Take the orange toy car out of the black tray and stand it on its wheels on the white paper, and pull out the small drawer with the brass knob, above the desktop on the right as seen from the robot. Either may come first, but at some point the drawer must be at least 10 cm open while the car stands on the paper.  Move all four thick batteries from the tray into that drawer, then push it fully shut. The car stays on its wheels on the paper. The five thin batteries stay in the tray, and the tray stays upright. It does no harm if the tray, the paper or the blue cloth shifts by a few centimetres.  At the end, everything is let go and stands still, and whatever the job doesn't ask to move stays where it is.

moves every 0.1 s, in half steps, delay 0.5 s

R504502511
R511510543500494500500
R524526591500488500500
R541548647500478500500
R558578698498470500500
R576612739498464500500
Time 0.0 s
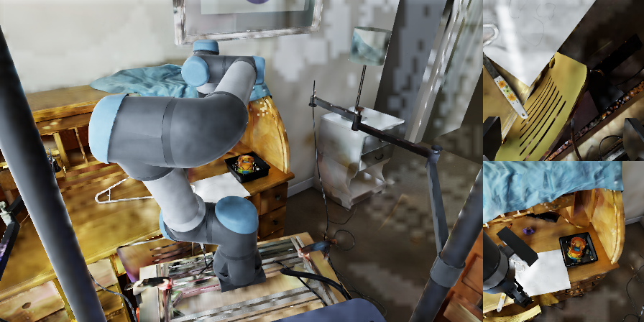C531 R475619489500600501590500457085

R565598696498472500500
R577628708498468500500
R586658712498466500500
R569634666500472500500
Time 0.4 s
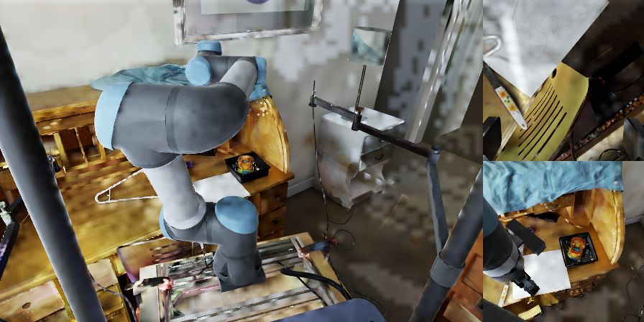C531 R478622501500600501593500462085

R578662672500470500500
R582680664500470502500
R565646626498476502500
R565654618498476502500
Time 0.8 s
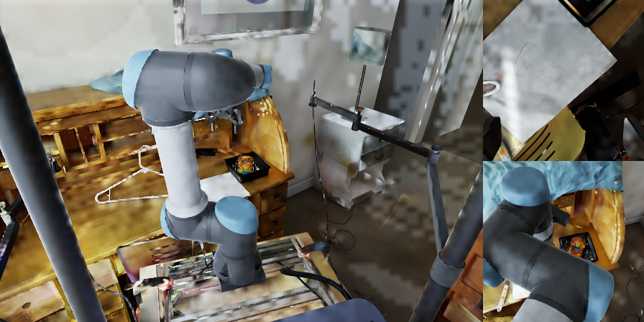C531 R487635527500600501597500475085

R559644598498480500500
R549622578500484500500
R534590552500488500500
R522558531500492500500
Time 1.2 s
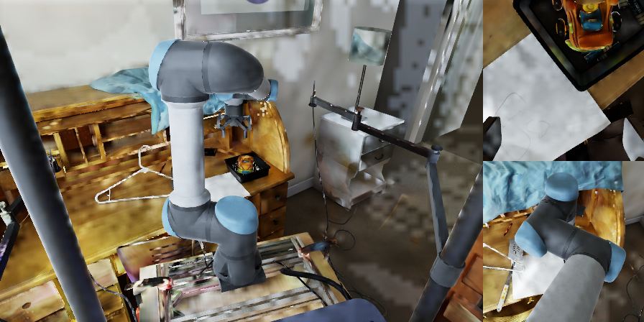C531 R496654548500600501599500488085

R511532515
R505518507
R504510503
R502506500
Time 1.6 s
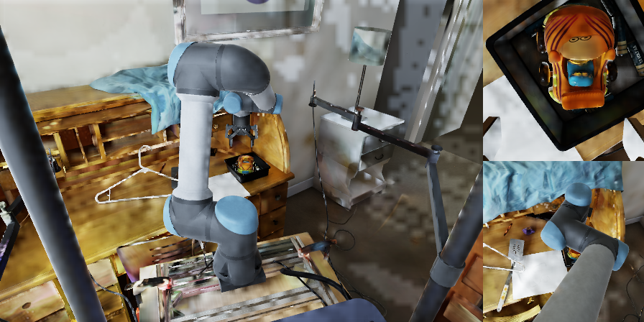C531 R503670559500600500600500495085

R502504498
hold
hold
hold
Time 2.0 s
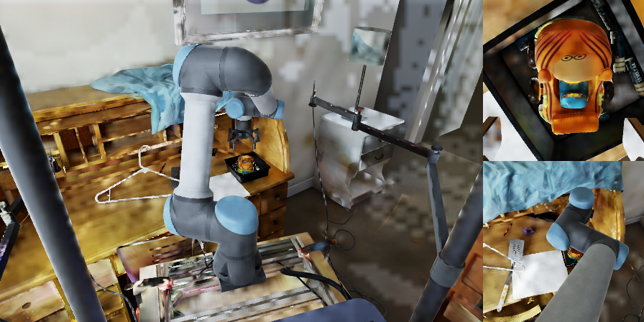C531 R504673561500600501600500497085

hold
hold
R502512500
R504522503
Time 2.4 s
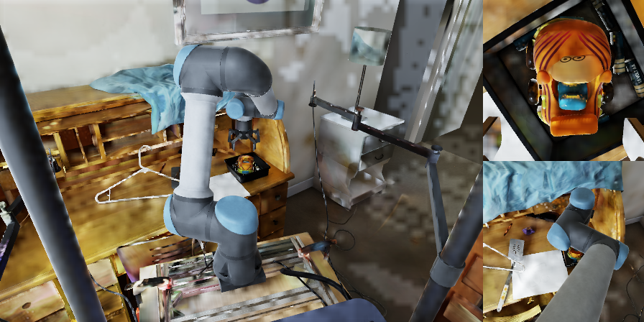C531 R504674561500600500600500498085

R507534506
R509542506500502500500
R511546506
R513548507
R511544506
R507544504
R506546501
R502548500
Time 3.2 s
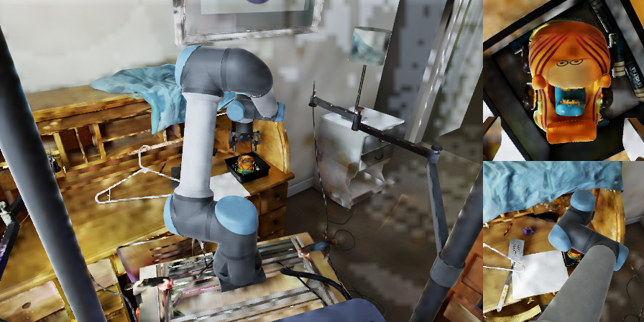C531 R505678562500600500600500497085

R502550498
R500550498
R500552498
R500542498
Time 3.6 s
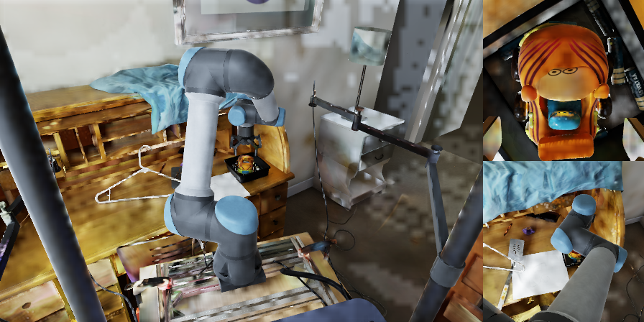C531 R506682563500600500600500497085

R498538500
R498534500
R498526500498500500460
R498518498498500500460
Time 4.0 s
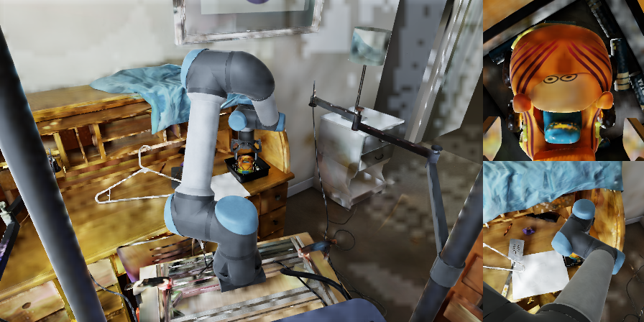C531 R507689563500600500600500497085

R498512498498500500460
R498506500500500500460
R498504500500500500460
R498504500500500500460
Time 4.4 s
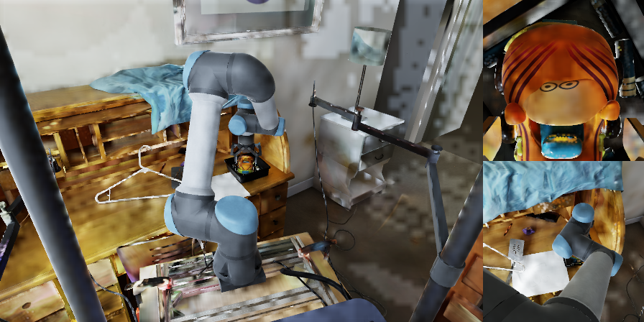C531 R507693563500600500600500497085

R498504500500500500460
R498504498500500500460
R498504498
R498504498
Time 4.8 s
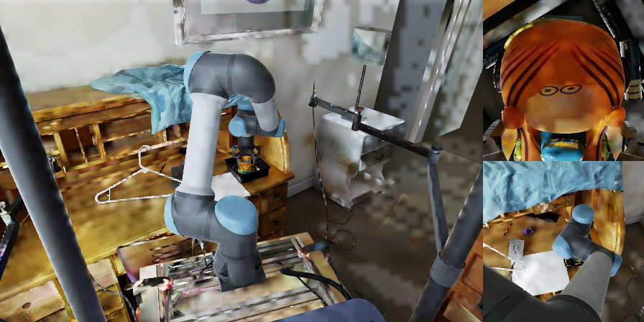C531 R507694563500600500600500497063

R498504498
R498504498
R498472498
R498440498
R487410485500510502490
R479386475500518500490
R462384457500530500490
R447390442500540500490
R435400429500548500490
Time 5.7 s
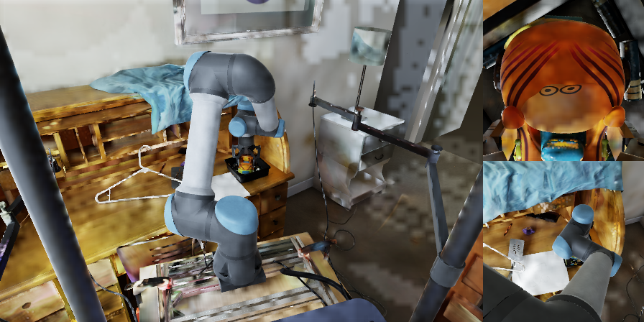C531 R507693563500600500600500497063

R429408422500552500490
R444430437502540500490
R460452457502528500490
R477470475502516500490
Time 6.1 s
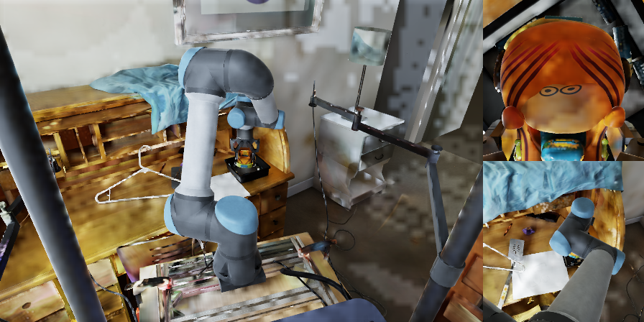C531 R504681559500600500599500488063

R486482487500508500490
R493490492
R495492497
R496494497
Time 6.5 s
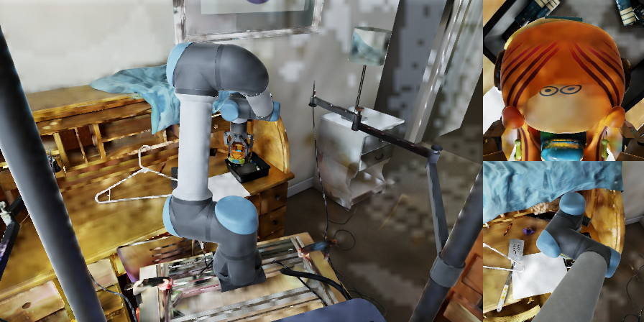C531 R498672552500600499596500471063

R498496500
hold
hold
hold
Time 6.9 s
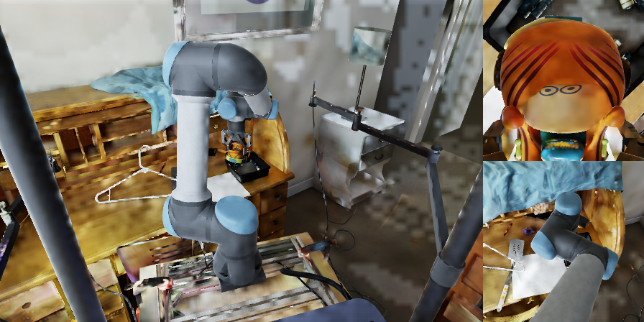C531 R496670550500600499594500466063

hold
R496506497500502500490
R486516489502510500490
R469532473502520500490
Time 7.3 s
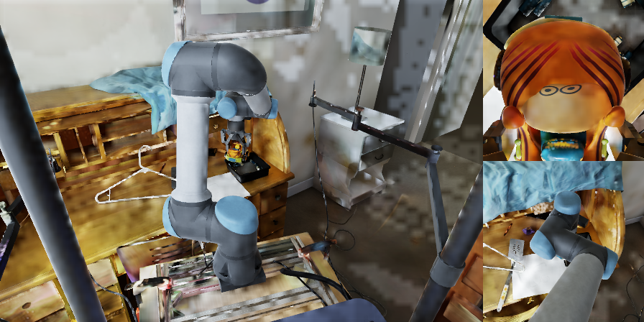C531 R495669549500600499594500466063

R450550455500532500490
R432564437500544500490
R417576419500554500490
R410582405500560500490
R410584395500564500490
R412580392500564500490
R422572396500558500490
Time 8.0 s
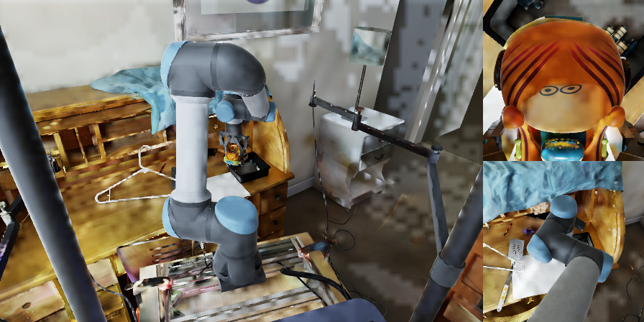C531 R492672547500600500591500459063

R436560407500550500490
R452544429500538500490
R470530451500526500490
R483516472500514500490
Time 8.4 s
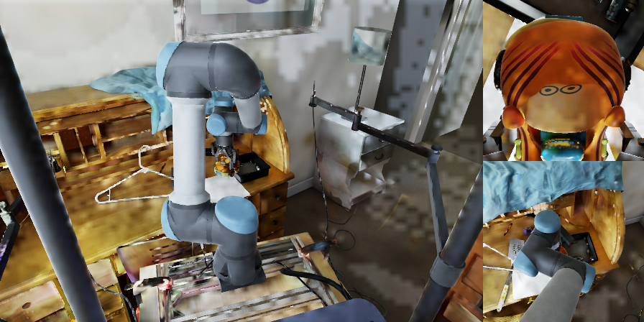C531 R481683534500600500577500436063

R491508484500508500490
R495504493
R499502496
hold
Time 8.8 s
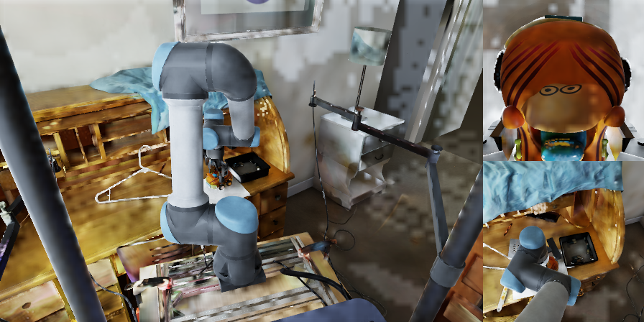C531 R474689525500600500565500424063

hold
hold
hold
hold
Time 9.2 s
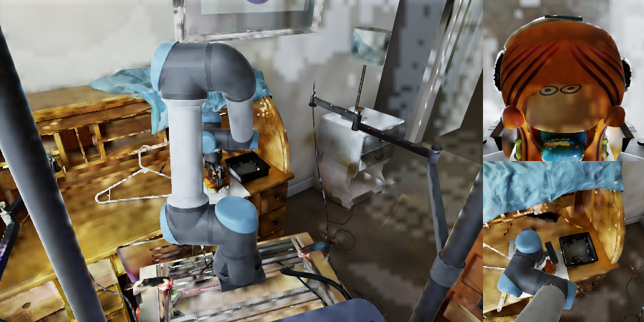C531 R472691522500600499561500421063

R500512502
R500524502
R500534502
R500538500
R500538498
R500532498
R498524498
R498516498500500500522
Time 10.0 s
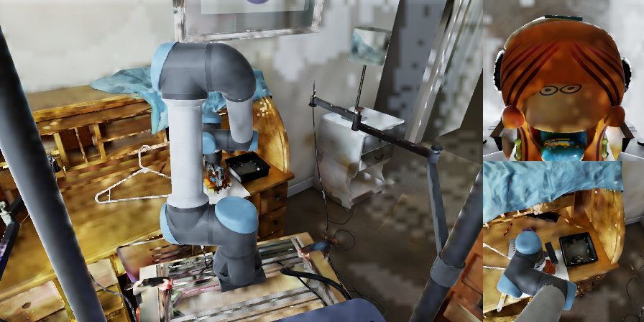C531 R472692522500600500561500420063

R498512498500500500522
R500508498500500500522
R500508498498500500522
R500506498498500500516
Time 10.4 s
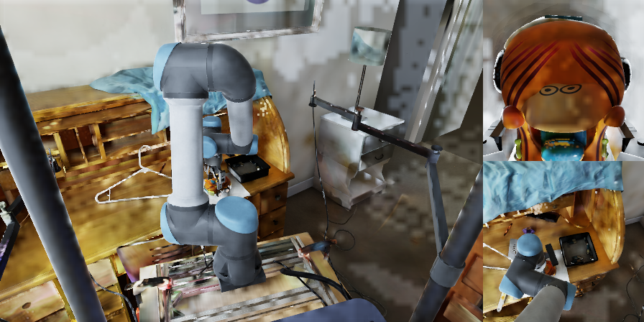C531 R472696523500600500561500420063

R500504498
hold
hold
hold
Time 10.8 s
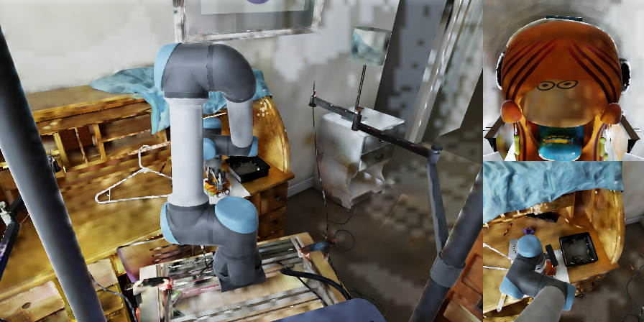C531 R472697523500600501560501420084

hold
hold
hold
hold
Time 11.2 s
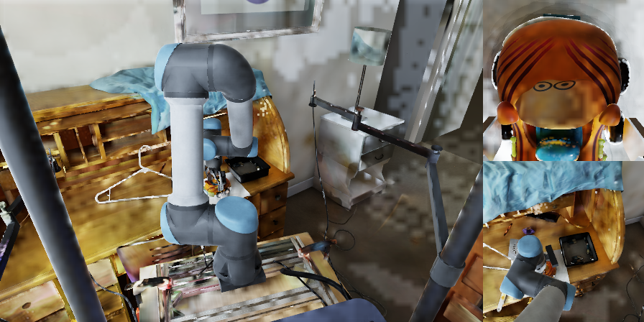C531 R472697522500600500560500420085

R500458502
R502420502
R523394525502514502500
R547380547504530503500
R571382570505544505500
R586386586507554506500
R597390594507560506500
R602392599507562506500
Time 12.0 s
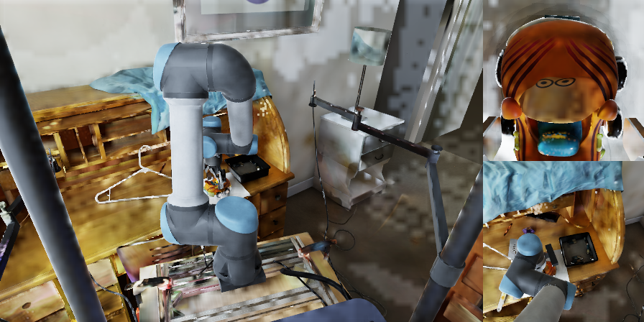C531 R472692522500600499560499420085

R603394601507564506500
R605394602507564506500
R605394602507564506500
R605396602507564508500
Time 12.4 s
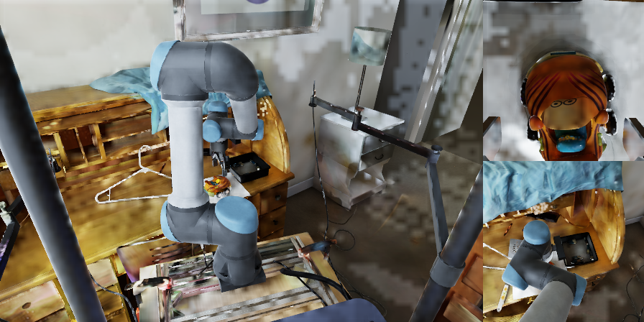C531 R481679531498600501545502411085

R605398602507566508500
R605400602507566508500
R582424577505550505500
R556450553504534503500
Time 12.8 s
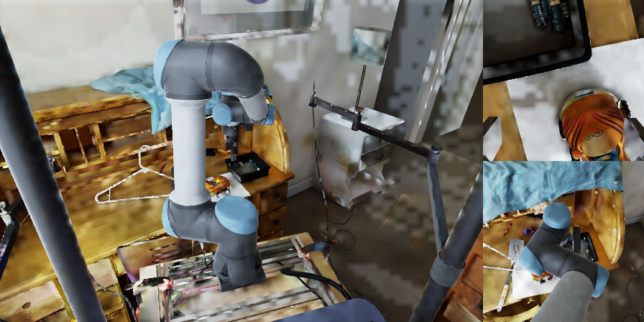C531 R491668542497600504523505403085

R533472529502520502500
R518488514500510502500
R509496506
R505500503
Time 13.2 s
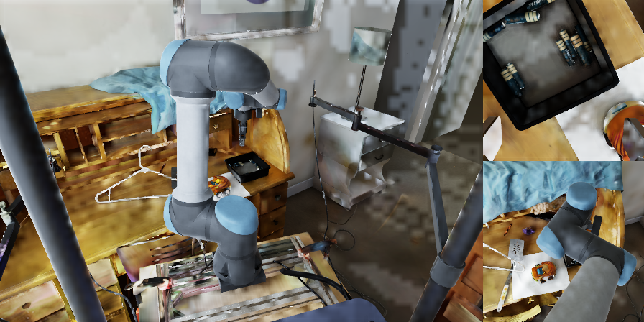C531 R505654555496600509493508401085

hold
hold
hold
hold
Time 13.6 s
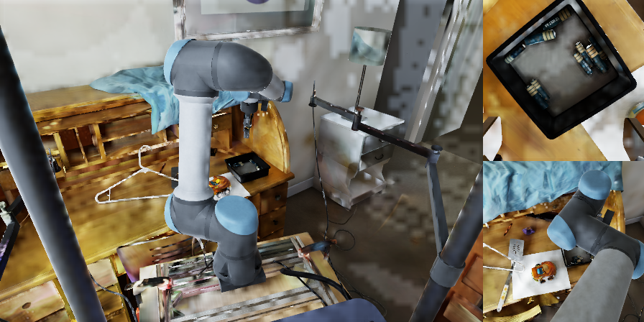C531 R509650559496599510485509402085

hold
hold
R495502503502502500500
R489506514507508504500
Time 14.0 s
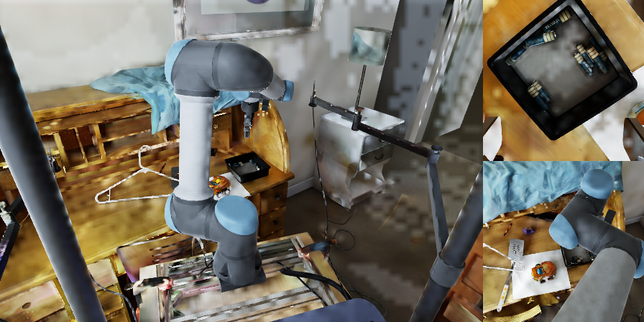C531 R509650559496599509484509402085

R477512532516520510500
R464518554525532518500
R448522573531546527500
R435522586537556536500
R421518594541562547500
R411512594543564556500
R402502588542564564500
R398494579540560570500
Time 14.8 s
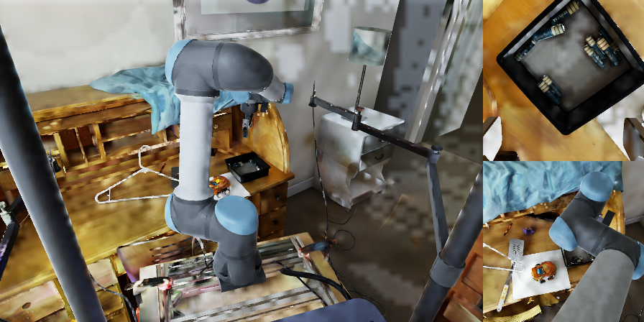C531 R507651564492598517474515404085

R395484564536554573500
R396478548532548572500
R402474530526538569500
R412474518521530564500
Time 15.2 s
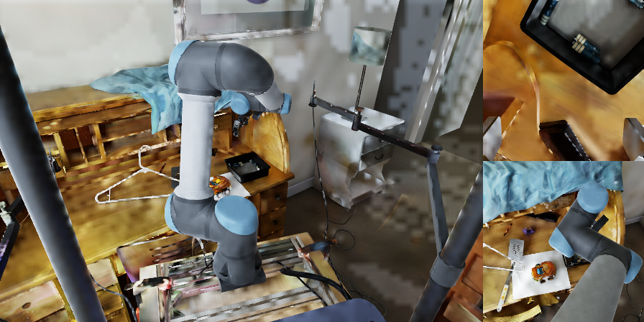C531 R498653575481591538447523418085

R427476507516522552500
R445482501510514539500
R462488498507508526500
R476494497503504515500
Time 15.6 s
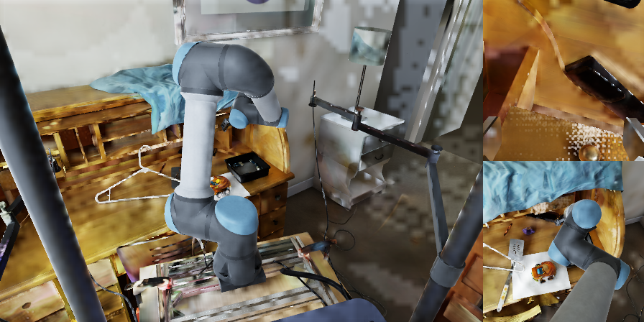C531 R487652583468577555427517434085

R486498497502502509500
R492500498
R495502497
R496502497
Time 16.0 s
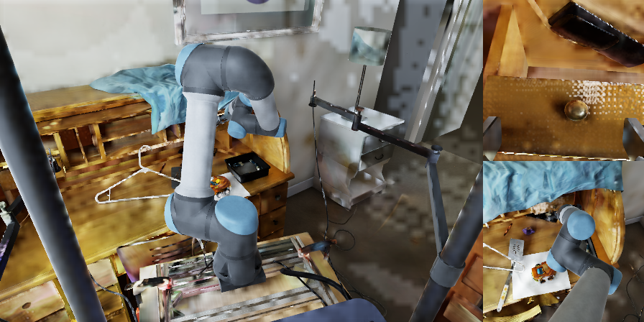C531 R478649585459564564418504443085

R496502497
hold
hold
hold
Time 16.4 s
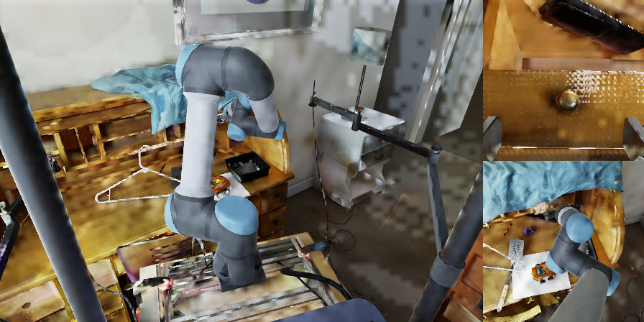C531 R476648585456561566417500444085

hold
hold
hold
R496508507
